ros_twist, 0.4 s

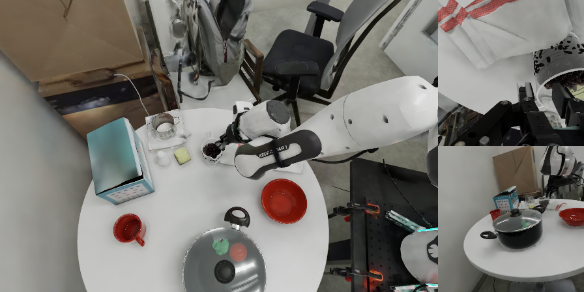R 697 -243 96, 46 -12 -88, 35 94 6, 28. Camera 602 178 888, 11 -45 -89, -97 -24 0

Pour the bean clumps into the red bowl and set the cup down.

twist: {linear: {x: 0.001, y: -0.002, z: 0.002}, angular: {x: 0.00, y: 0.00, z: -0.01}}
gripper: {position: 0.028}
